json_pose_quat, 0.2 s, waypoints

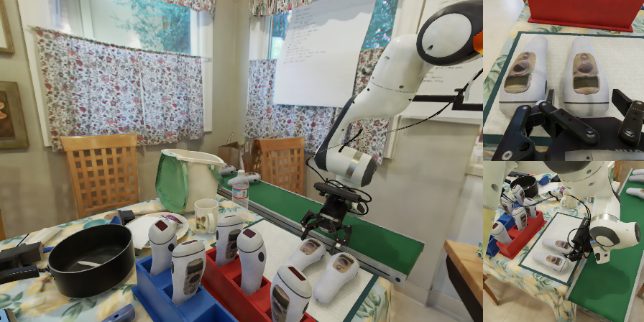R 487 -138 38, 26 74 -62, 95 -32 2, 84. Camera 456 521 471, 39 -88 -27, -91 -41 4
{"arm": {"position": [0.487, -0.138, 0.038], "rotation": [0.247, -0.729, -0.530, -0.357], "gripper": 0.084}}

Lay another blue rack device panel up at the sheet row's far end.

{"arm": {"position": [0.484, -0.156, 0.053], "rotation": [0.247, -0.727, -0.529, -0.360]}}
